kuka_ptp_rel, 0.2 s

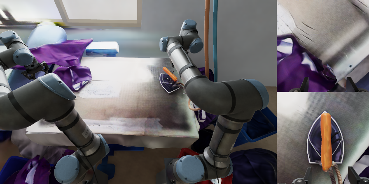R joints -81 -115 -74 -81 90 -22, 675 -324 236, 0 0 -100, 51 -86 0, 62. L joints -48 -106 -85 -78 90 177, 538 590 240, 0 0 -100, -70 71 0, 65. Camera -82 -28 992, 56 -2 -83, -1 -100 2

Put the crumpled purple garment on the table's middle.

R: GRIP(62.3)
L: PTP_REL {A1 -3.61, A2 -5.31, A3 7.51, A4 -2.17, A5 0.00, A6 -2.94}
L: GRIP(67.4)
